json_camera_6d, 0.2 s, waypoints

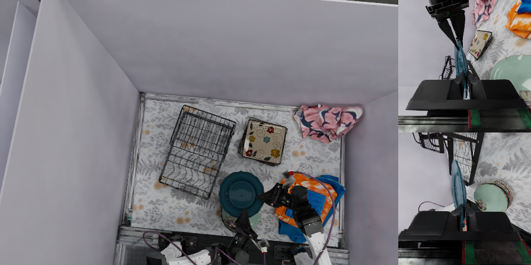R 271 278 1216, -68 -28 67, 64 23 74, 8. L 207 354 1222, 54 -79 28, 35 52 78, 7. Camera 1533, 0 -15 -99
{"right": {"position": [0.271, 0.278, 1.216], "rotation": [0.364, -0.931, -0.024, 0.635, 0.230, 0.737], "gripper": 0.008}, "left": {"position": [0.207, 0.354, 1.222], "rotation": [0.767, 0.325, -0.553, 0.346, 0.517, 0.783], "gripper": 0.007}}

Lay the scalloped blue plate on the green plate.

{"right": {"position": [0.272, 0.277, 1.220], "rotation": [0.372, -0.928, -0.025, 0.648, 0.241, 0.722], "gripper": 0.000}, "left": {"position": [0.207, 0.354, 1.222], "rotation": [0.767, 0.325, -0.553, 0.346, 0.517, 0.783], "gripper": 0.000}}
